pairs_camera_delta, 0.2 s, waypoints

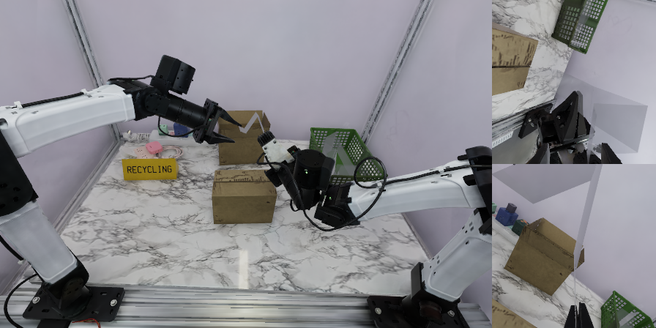R 79 -39 638, -27 -61 74, 81 -56 -16, 2. L -32 -82 605, 85 27 45, 41 -88 -23, 39. Camera 640, 5 -76 -64

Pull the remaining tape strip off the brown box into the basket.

R: position x=+14 y=-10 z=-12 rotation rx=+0.2 ry=-0.7 rz=+0.1 grip=-2 | L: position x=-18 y=-9 z=-13 rotation rx=+2.0 ry=+3.8 rz=-2.9 grip=+1
